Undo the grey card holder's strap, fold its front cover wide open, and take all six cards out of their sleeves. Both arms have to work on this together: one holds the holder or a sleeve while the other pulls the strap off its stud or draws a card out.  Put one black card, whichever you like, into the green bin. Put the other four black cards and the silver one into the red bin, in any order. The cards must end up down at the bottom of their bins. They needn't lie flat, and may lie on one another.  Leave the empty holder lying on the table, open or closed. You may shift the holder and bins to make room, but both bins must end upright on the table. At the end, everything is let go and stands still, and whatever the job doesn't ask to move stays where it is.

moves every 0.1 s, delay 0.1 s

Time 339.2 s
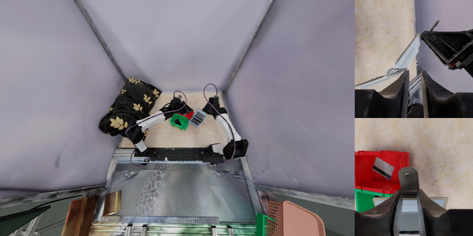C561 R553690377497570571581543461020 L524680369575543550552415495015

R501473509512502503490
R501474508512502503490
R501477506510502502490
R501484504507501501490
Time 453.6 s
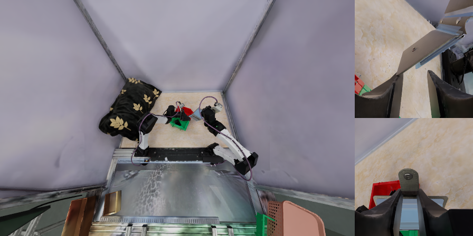C561 R551676369520527594582548469020 L523709365600509503508435424031

R504493502508506495490 L502489513513503492500
R504494502507506494490 L502490514513502492500
R501496501508505493490 L502491516513502492500
R501495500507505493490 L500493517513502492500
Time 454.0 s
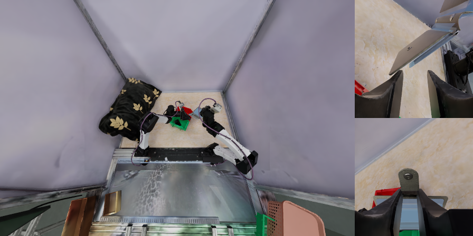C561 R550674369522520595583548471020 L524708367600503501503440420031

R503497500506505495490 L499493514511501494500
R505497500504505496490 L499492512509501495500
R506499500502504497490 L499492509508501496500
R505501500501504498490 L500493508507501497500
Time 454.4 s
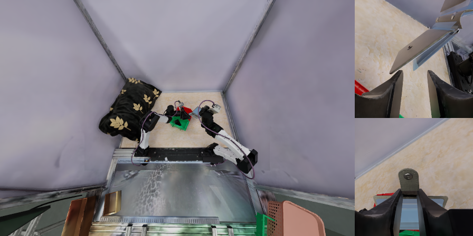C561 R550672370524515596584547472020 L524708368600500501500443418031

R504502500501503498490 L499495509506500497500
R504503500500503498490 L499496509505500498500
R503503500500502498490 L499497508505500498500
R502503499 L499498505503500499500
